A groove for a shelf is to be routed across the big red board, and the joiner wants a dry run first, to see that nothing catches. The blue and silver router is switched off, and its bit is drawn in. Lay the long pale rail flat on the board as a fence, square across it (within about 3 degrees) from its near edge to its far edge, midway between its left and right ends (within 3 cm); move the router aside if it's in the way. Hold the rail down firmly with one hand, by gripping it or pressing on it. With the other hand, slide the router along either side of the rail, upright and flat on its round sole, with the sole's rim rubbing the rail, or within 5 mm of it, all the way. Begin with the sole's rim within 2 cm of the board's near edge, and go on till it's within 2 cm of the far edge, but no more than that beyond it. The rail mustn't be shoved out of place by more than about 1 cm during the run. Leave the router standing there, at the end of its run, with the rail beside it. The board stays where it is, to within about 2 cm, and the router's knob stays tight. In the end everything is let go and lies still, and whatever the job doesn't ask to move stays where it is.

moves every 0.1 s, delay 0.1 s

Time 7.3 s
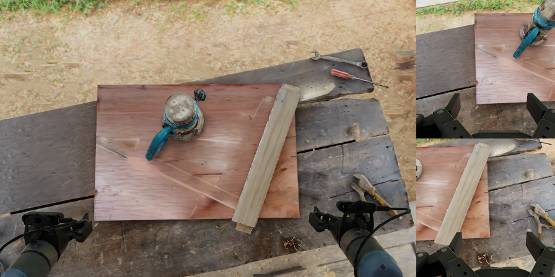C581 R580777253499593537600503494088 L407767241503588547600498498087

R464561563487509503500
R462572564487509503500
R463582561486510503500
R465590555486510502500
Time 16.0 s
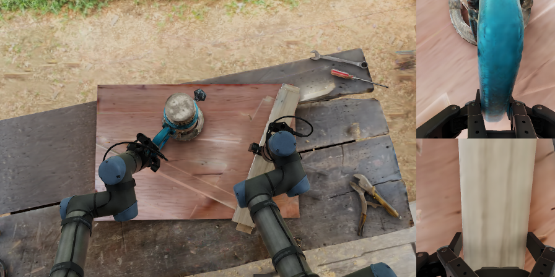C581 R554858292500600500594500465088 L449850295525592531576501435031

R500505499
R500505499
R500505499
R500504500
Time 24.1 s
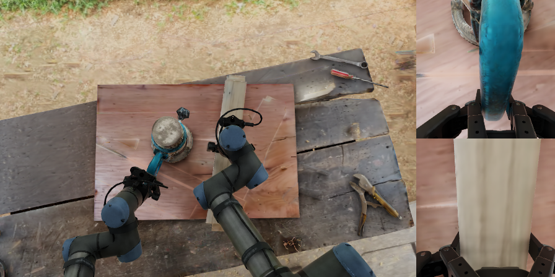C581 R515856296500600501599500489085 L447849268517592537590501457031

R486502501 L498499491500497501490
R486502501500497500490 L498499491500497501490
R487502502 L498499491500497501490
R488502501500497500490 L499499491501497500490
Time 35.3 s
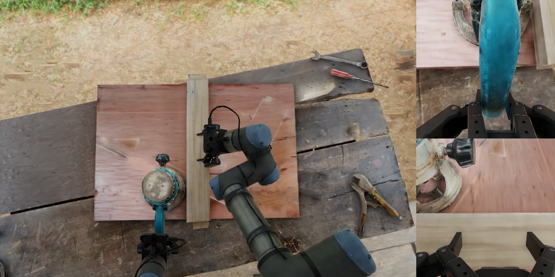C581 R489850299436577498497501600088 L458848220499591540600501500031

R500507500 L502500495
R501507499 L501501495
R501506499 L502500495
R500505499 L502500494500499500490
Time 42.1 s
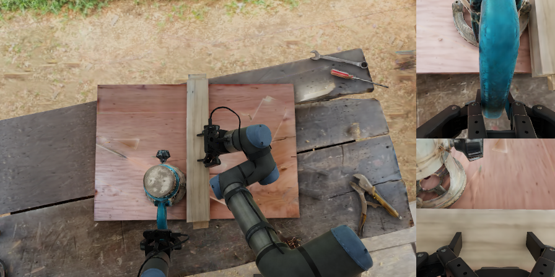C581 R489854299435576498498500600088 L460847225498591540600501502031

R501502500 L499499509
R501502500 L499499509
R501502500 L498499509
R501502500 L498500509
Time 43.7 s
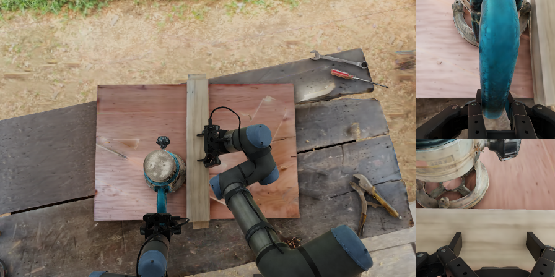C581 R489854299435576498498500600088 L460847236498591540600501502031

R501502500 L499500509
R501502500 L499499509
R501502500 L499499509
R501502500 L498499509
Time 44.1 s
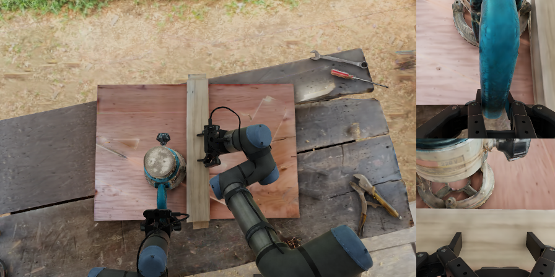C581 R489854299435576498498500600088 L460847240498591541600501502031

R501502500 L498500508
R501502500 L498500509
R501502500 L499500509
R501502500 L499499509
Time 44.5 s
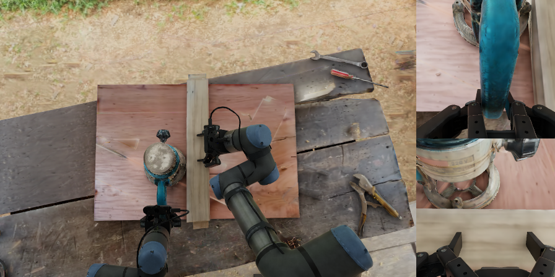C581 R489854299435576498498500600088 L460847243498591540600501502031

R501502500 L499499508
R501502500 L498499509
R501502500 L498500509
R501502500 L498500509
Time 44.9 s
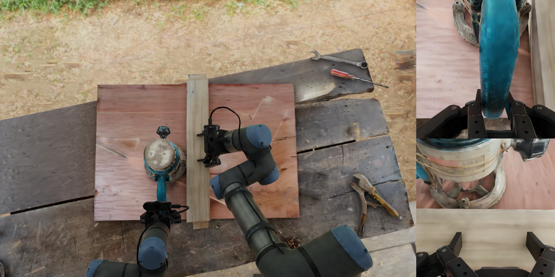C581 R489854299435576498498500600088 L460847246498591540600501502031

R501502500 L499500509
R501502500 L499500509
R501502500 L499499509
R501502500 L498500509
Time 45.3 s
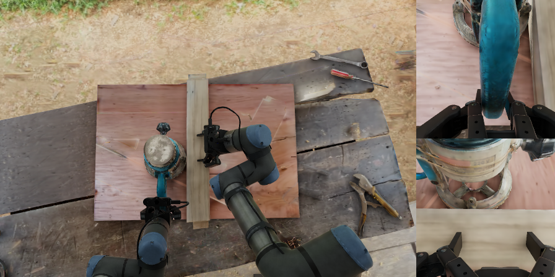C581 R489854299435576498498500600088 L460847249498591540600501502031

R501502500 L498499509
R501502500 L498500508
R501502500 L499499506
R501502500 L499501505
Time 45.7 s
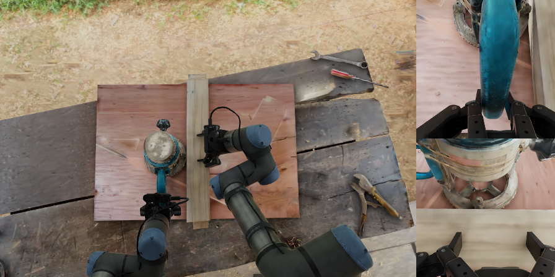C581 R489854299435576498498500600088 L460846252498591541600501502031

R501502500 L499500505
R501502500 L499500506
R501502500 L499499506
R501502500 L499500505
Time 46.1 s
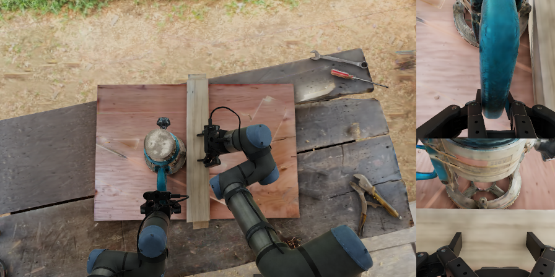C581 R489854299435576498498500600088 L460846253498591541600501502031

R501502500 L498500504
R501502500 L498500503
R501502500 L498500503
R501502500 L499501503
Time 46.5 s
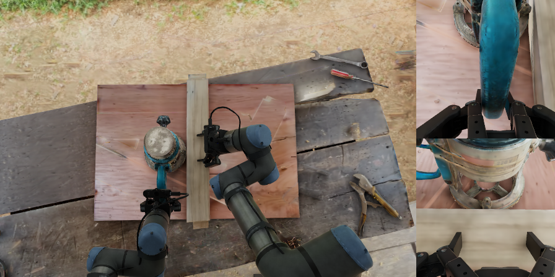C581 R489854299435576498498500600088 L460846254498591541600501502031

R501502500 L499501503
R501502500 L499500503
R501502500 L499500503
R501502500 L499500504
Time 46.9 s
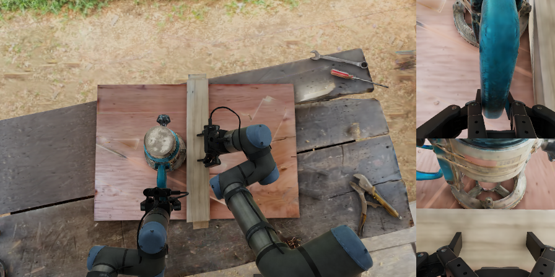C581 R489854299435576498498500600088 L460846255498591541600501502031

R501502500 L499500503
R501502500 L498499503
R501502500 L498499503
R501502500 L498500504
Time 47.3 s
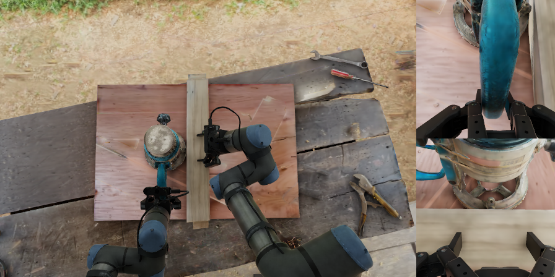C581 R489854299435576498498500600088 L460846257498591541600501502031

R501502500 L499501503
R501502500 L499501502
R501502500 L499500502
R501502500
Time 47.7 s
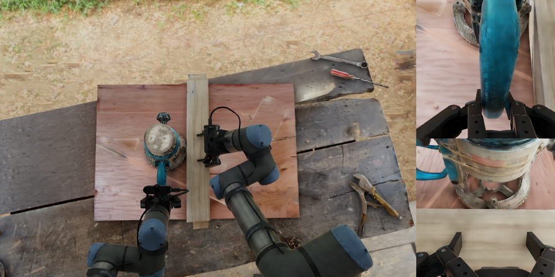C581 R489854299435576498498500600088 L460846257498591540600501502031

R501502500
R501502500
R501502500
R501502500
R501502500
R501502500
R501502500
R501502500
R501502500
R501502500
R501502500
R501502500
R501502500 L500502501
R501502500 L501502502
R501502500 L501501504
R501502500 L501499506
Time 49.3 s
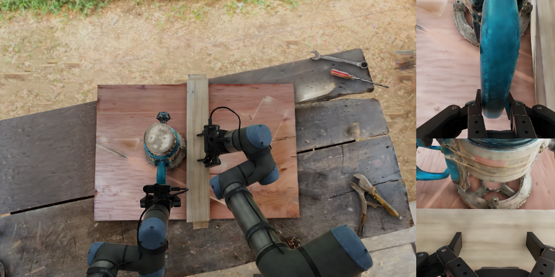C581 R489854299435576498498500600088 L459847258498591540600501503031

R501502500 L501499507
R501502500 L501500508
R501502500 L501500508
R501502500 L501500508
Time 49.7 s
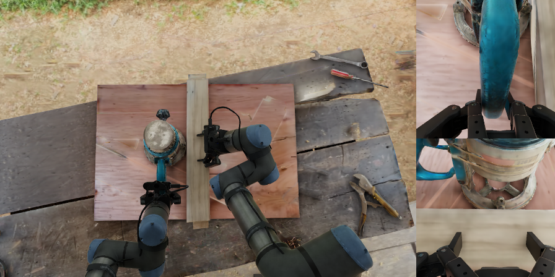C581 R489854299435576498498500600088 L459847261498591540600501503031

R501502500 L501500508500501500490
R501502500 L501500508
R501502500 L501500508
R501502500 L501500508
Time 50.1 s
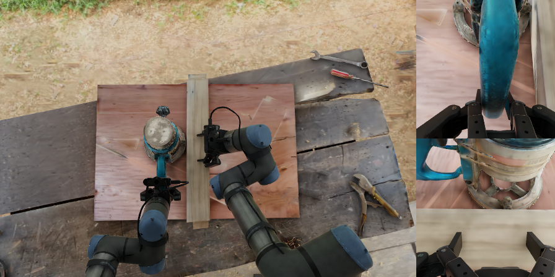C581 R489854299435576498498500600088 L459847264498591540600502502031

R501502500 L501500508
R501502500 L501500508
R501502500 L502500507
R501502500 L502500508
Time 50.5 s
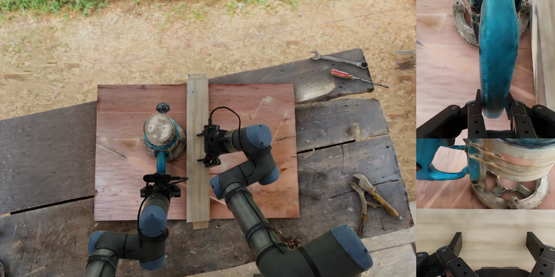C581 R489854299435576498498500600088 L459847267498591540600502502031

R501502500 L502500508
R501502500 L501499508
R501502500 L501500507
R501502500 L501500507
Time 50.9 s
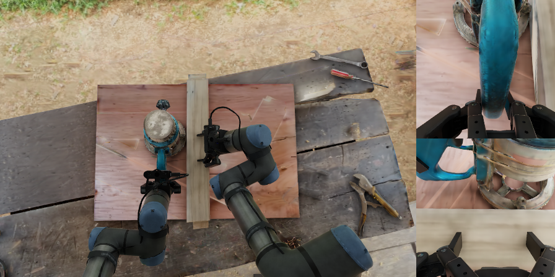C581 R489854299435576498498500600088 L459847270498591540600502502031

R501502500 L501500508
R501502500 L501499508
R501502500 L501500508
R501502500 L502500508
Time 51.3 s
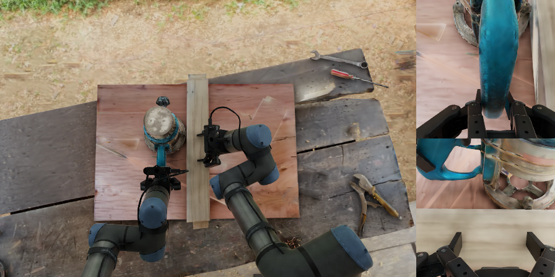C581 R489854299435576498498500600088 L459847273498591540600502502031

R501502500 L502500508
R501502500 L502500508
R501502500 L501500507
R501502500 L501500508
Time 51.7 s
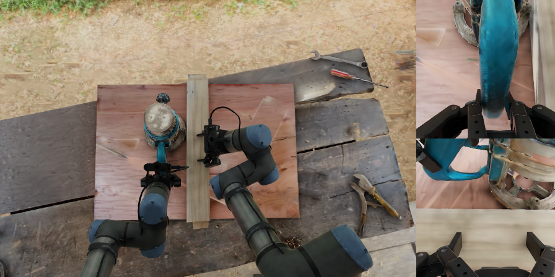C581 R489854299435576498498500600088 L459847276498591540600502502031

R501502500 L501500508
R501502500 L501500508
R501502500 L501500507
R501502500 L501500508
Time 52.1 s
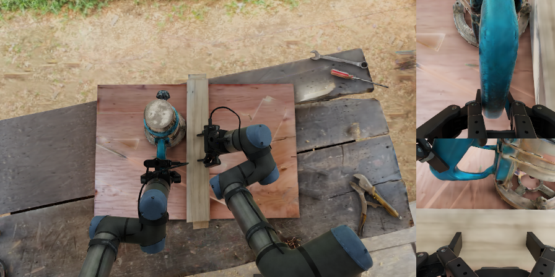C581 R489854299435576498498500600088 L459847278498591540600502502031

R501502500 L502500508
R501502500 L502500508
R501502500 L502500507
R501502500 L501500508
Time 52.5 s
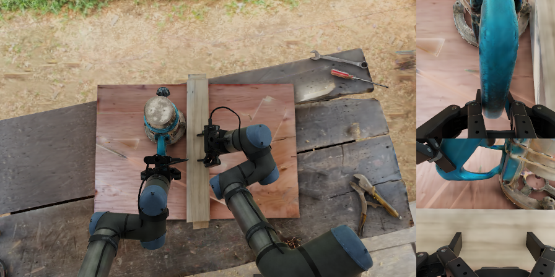C581 R489854299435576498498500600088 L459846281498591540600502502031

R501502500 L501500508
R501502500 L501500508
R501502500 L502500507
R501502500 L501500508
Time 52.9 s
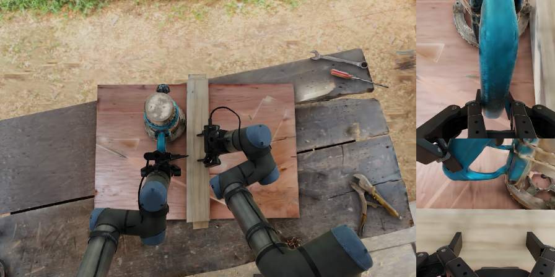C581 R489854299435576498498500600088 L459846285498591540600502502031

R501502500 L501500508
R501502500 L501500508
R501502500 L502500507
R501502500 L502499508
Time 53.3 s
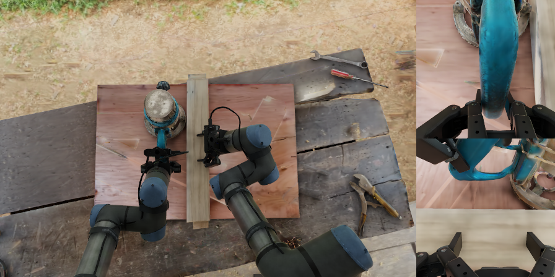C581 R489854299435576498498500600088 L459846287498591540600502502031

R501502500 L501499508
R501502500 L501500508
R501502500 L501500508
R501502500 L502500508
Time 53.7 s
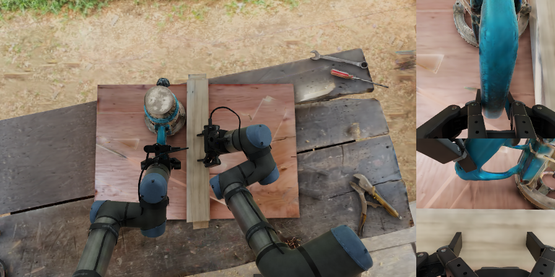C581 R489854299435576498498500600088 L459846290498591540600502502031

R501502500 L501500508
R501502500 L501500507
R501502500 L501500507
R501502500 L502500508
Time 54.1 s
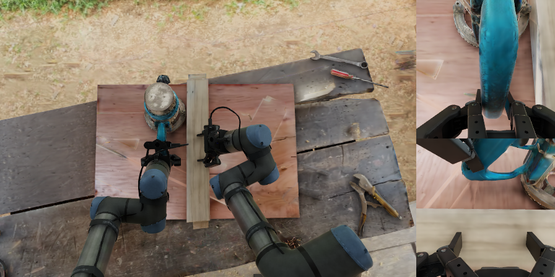C581 R489854299435576498498500600088 L459846293498591540600502502031

R501502500 L501500508
R501502500 L501500508
R501502500 L501500507
R501502500 L502500505
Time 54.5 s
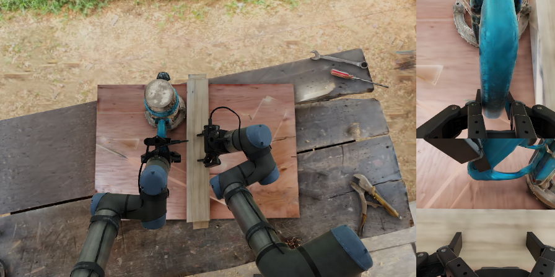C581 R489854299435576498498500600088 L459846296498591540600502502031

R501502500 L502500504
R501502500 L501500505
R501502500 L501500506
R501502500 L501500505
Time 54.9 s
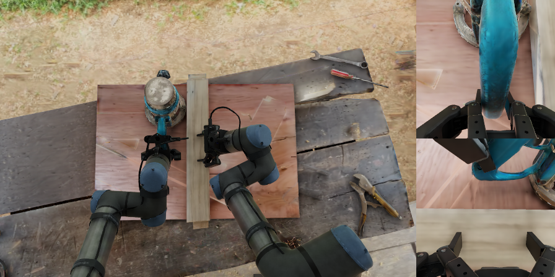C581 R489854299435576498498500600088 L459846298498591540600502502031

R501502500 L502500504
R501502500 L502501504
R501502500 L502500503
R501502500 L502500503
